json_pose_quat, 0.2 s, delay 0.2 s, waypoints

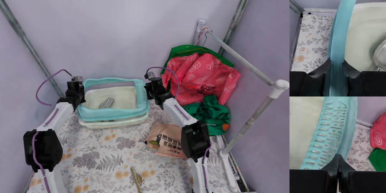R 590 -99 200, 83 32 -46, 36 -93 0, 0. L 584 345 188, 81 24 -53, 16 -97 -20, 15. Camera -54 -48 873, 67 -3 -74, -5 -100 -1
{"right": {"position": [0.590, -0.099, 0.200], "rotation": [0.095, -0.840, -0.158, -0.511], "gripper": 0.000}, "left": {"position": [0.584, 0.345, 0.188], "rotation": [0.125, -0.875, -0.026, -0.468], "gripper": 0.015}}

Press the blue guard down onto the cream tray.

{"right": {"position": [0.590, -0.100, 0.200]}, "left": {"position": [0.579, 0.346, 0.176], "rotation": [0.128, -0.889, -0.006, -0.439], "gripper": 0.000}}
